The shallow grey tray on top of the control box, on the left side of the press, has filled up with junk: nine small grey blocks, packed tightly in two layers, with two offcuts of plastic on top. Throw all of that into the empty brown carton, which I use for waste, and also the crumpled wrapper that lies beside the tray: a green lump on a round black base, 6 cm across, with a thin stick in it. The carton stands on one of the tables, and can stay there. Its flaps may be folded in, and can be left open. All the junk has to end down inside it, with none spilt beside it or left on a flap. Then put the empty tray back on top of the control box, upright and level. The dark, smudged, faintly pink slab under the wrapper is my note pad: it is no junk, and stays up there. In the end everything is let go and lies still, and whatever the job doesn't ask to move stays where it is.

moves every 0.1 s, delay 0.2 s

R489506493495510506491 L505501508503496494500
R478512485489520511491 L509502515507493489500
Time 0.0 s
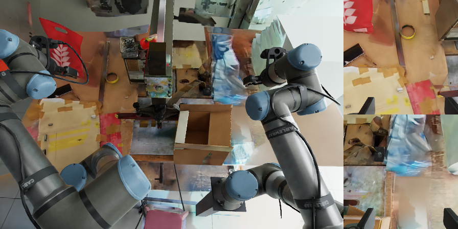C558 R595658388504589546600497499087 L390655394503588547600499495088

R463519476484532514478 L517503530509489482500
R457523472482536513486 L522504538510489480500
R452526469482540509473 L529506547508489477495
R453526468482540506486 L530507549508490476495
R452525468484542500472 L532507551505491475493
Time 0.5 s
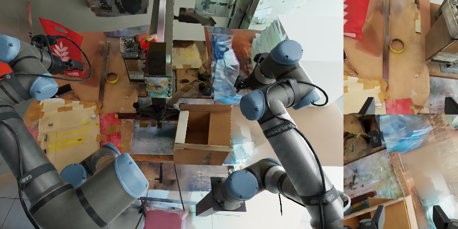C558 R584664381502596529593509464065 L396656403513582556598480505088

R453525468485542497483 L531506551505492475500
R452525468488543492472 L532506551503493474495
R453526468490542489485 L531507550502494473500
R453525469494542485473 L530507547500495473495
R454525469496542482486 L528506545499496473500
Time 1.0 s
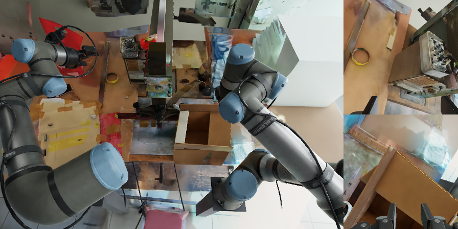C558 R561676367511599500550494413035 L411658426534567566581443515081

R460520473500538481479 L522504535498497475500
R467517478502533481491 L517503526497498478500
R482509488502519489492 L508501512498499488500
R492504495501508496500 L504501505499500495500
hold
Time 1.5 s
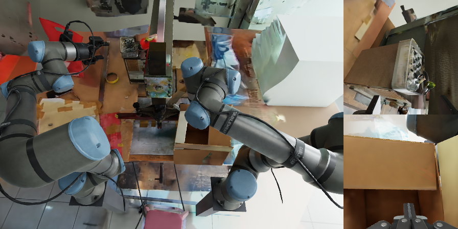C558 R541688354533592480482486403000 L423661444555550567548415523076

hold
hold
hold
R502507500 L501506508503497497500
R503514499500500499500 L503512515506493494500
R505525498499500498500 L507522524509491489500
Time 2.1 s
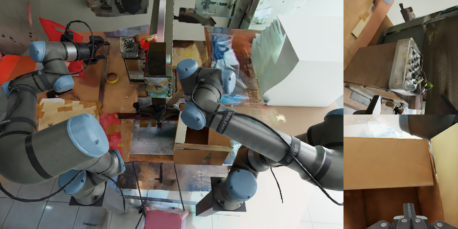C558 R540688353533592479478486403000 L424661445556548567546414523076

R506531497 L509526529510491487500
R507535496498500497500 L510529533510493484495
R507534496498500497500 L510529533510495484495
R507528496498500497500 L510523528510498483492
R508523496498500497500 L510515524511500483500
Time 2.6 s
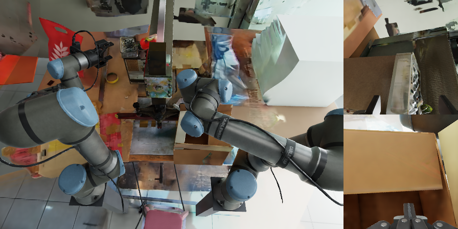C558 R542701352536591478478486404000 L427671457554527580527405514073

R509519496498500497500 L511507519509502484492
R509519495498500496500 L512504518508503485495
R509516495498500496500 L512501516504502491492
R508515495498500496500 L511502515501501496500
R505509498 L506501509
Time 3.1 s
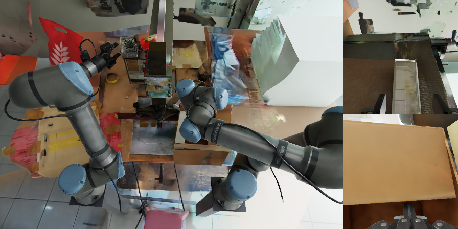C558 R546711350541588475477484404000 L432676468558501581502400500063

R502504499 L502501504
hold
hold
R502494500 L501501501500500500474
R505489499499500498500 L502502502500500500474
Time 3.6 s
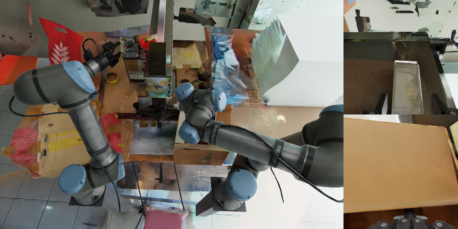C558 R547714349543586474476483404000 L435676470559500581500400500060

R505476499498500497500 L502502502501500500474
R504468499498500496500 L501501501501500500489
R509458498498500496500 L496496499
R515454497497500495500 L491492498
R523454496497500495500 L487476494
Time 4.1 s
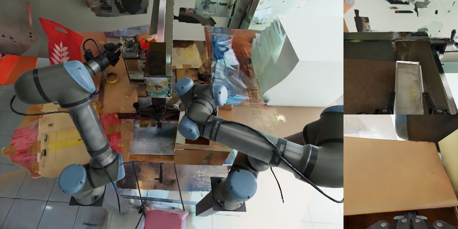C558 R549705348546584472476482405000 L435677471559500581500400500037

R527459496497501495500 L487463490500499500490
R532469498499500497500 L493445484500497501490
R534476500 L499436482500496501490
R537485499501500502500 L503427480500496501490
R538490496502501504500 L504427480500497500490
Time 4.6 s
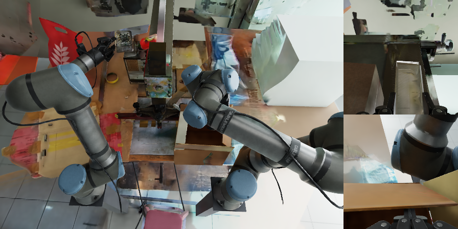C558 R561687346552580469474480406000 L430662467557500582500400500037

R536497495503500506500 L504427479501497500490
R533501495503500506500 L504427480501497500490
R526501497504500508500 L507429477501496500490
R522499497505500509500 L511429475500496500490
R513485500505500510514 L520434469500497500490
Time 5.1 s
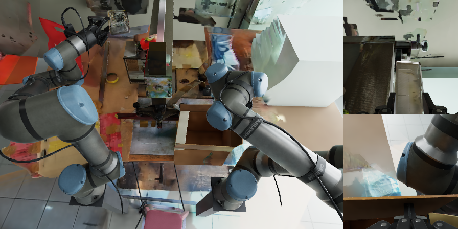C558 R577684344546584472476481405000 L432629458553500585500400500037

R507474501505500510511 L526437466
R506465505507501515530 L534446461501498500490
R511466507509501519518 L538450459
R516469511510502523538 L546459455
R518473512510501524526 L549465454
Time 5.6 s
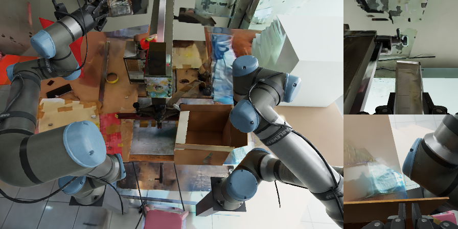C558 R582674345529594481478487403018 L442601443549500587500400500037

R520477512511502525540 L552474454
R521478513511501525529 L552479455
R520480512510502523534 L542487464
R518482512509501521522 L532492473
R511489507506501512516 L515496487
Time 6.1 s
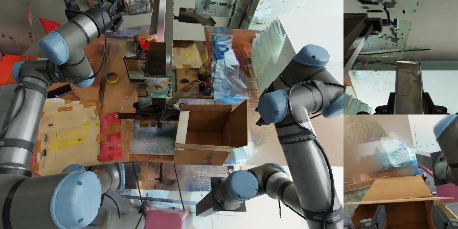C558 R591663350491600498479496402068 L464588422549500587500400500037

R505495503503500505506 L507498494
hold
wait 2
L510498491
L521497483
L542497467500501500490
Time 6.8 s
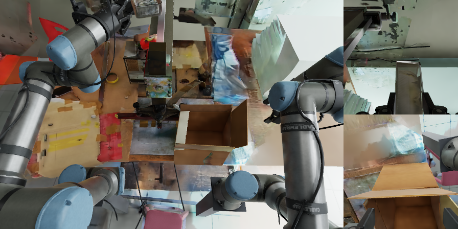C558 R595659352476597505478500402086 L470587417548500587500400500037

L553498458500502500490
L563502450500503501490
L562506451499504501490
L563516452499505501490
L562521453499506500490
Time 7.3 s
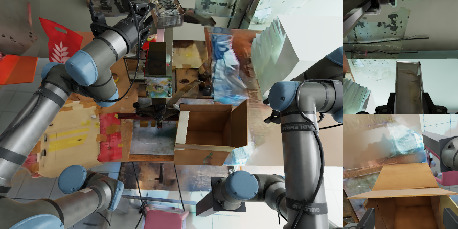C558 R595659352476597505478500402086 L490586400551500586500400500037

L559534456499508501490
L556541458498509501490
L549554464498510502490
L545560467498511502490
L538568473498512503490
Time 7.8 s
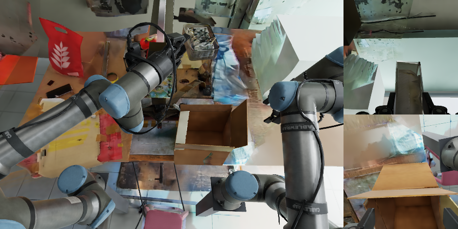C558 R595659352476597505478500402087 L517599378560502580502400502037

L536570474498513504490
L530574479498513505490
L526576481498513506490
L519579486498513507490
L514580490499512508490
